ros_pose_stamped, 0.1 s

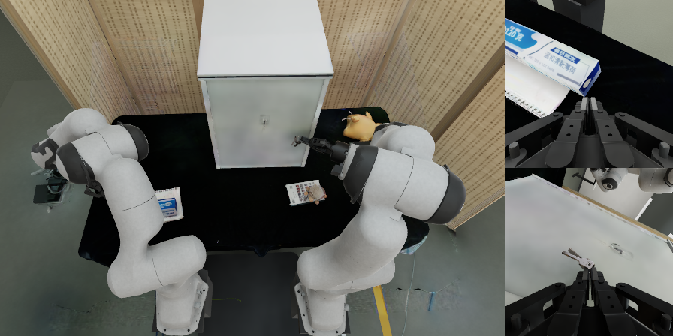R 460 -188 298, 39 92 1, -39 16 91, 2. L 330 575 71, -54 -46 -70, -65 76 0, 4. Camera -194 2 1182, 52 0 -86, 1 -100 1
right_pose: {position: {x: 0.4604, y: -0.1879, z: 0.2979}, orientation: {x: -0.010, y: 0.703, z: 0.650, w: 0.290}}
right_gripper: {position: 0.0025}
left_pose: {position: {x: 0.3298, y: 0.5748, z: 0.0714}, orientation: {x: 0.318, y: -0.867, z: 0.133, w: 0.360}}
left_gripper: {position: 0.0038}

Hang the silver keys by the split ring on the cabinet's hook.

right_pose: {position: {x: 0.4584, y: -0.1547, z: 0.3306}, orientation: {x: -0.005, y: 0.707, z: 0.647, w: 0.287}}
right_gripper: {position: 0.0005}
left_pose: {position: {x: 0.3298, y: 0.5748, z: 0.0714}, orientation: {x: 0.317, y: -0.867, z: 0.133, w: 0.360}}
left_gripper: {position: 0.0036}
